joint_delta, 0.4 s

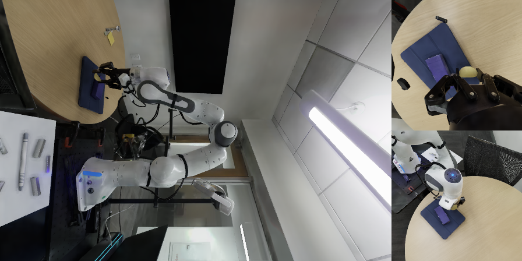R joints -22 21 16 -142 -19 161 43, 458 -30 43, -2 -1 -100, 56 83 -2, 51. Camera 147 731 499, 7 -100 3, 1 3 100

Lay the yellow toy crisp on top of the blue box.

R430481501470514522414460
